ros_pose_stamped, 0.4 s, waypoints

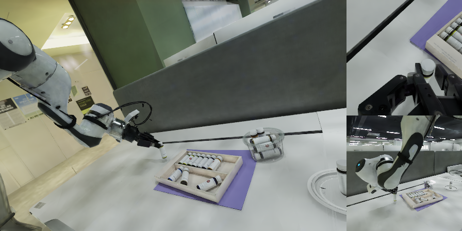R 665 219 88, 35 -64 -69, -84 -54 8, 22. Camera 160 -340 374, 75 61 -24, 51 -78 -38
pose: {position: {x: 0.6649, y: 0.2186, z: 0.0882}, orientation: {x: 0.814, y: -0.426, z: 0.329, w: 0.220}}
gripper: {position: 0.0216}

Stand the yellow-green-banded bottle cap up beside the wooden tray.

pose: {position: {x: 0.6855, y: 0.2222, z: 0.0855}, orientation: {x: 0.796, y: -0.433, z: 0.361, w: 0.221}}
gripper: {position: 0.0000}
